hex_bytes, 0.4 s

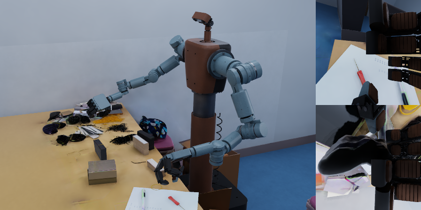R -449 873 2166, -40 81 43, 88 20 44, 21, tips -71 -79 102, -72 -106 108, -51 -122 109, -14 -80 58, 5 -92 53. L 54 801 1226, 20 84 -51, -75 -20 -63, 37, tips -73 78 105, -76 124 112, -53 136 111, -12 83 61, 8 91 52. Camera 893, 0 34 94, 100 0 0

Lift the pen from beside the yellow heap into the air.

7E27E980481D7D7846DD180C8037FF8008008008008008008008077EF800800800800800800800800800BDA800800800800800800800800800800800800800800800
